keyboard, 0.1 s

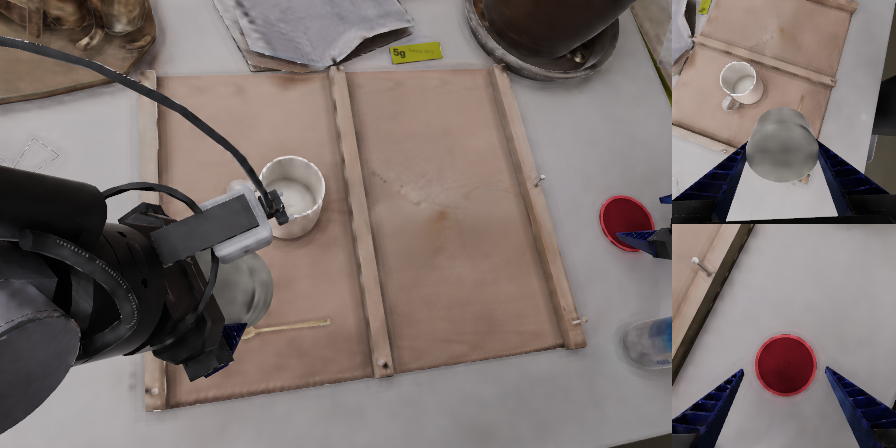R 579 660 274, -25 91 34, 80 0 59, 102. L -19 512 113, 47 85 25, 48 0 -88, 82. Camera 700, 17 93 33, 98 -18 0

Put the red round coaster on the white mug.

R> f4 L> x17
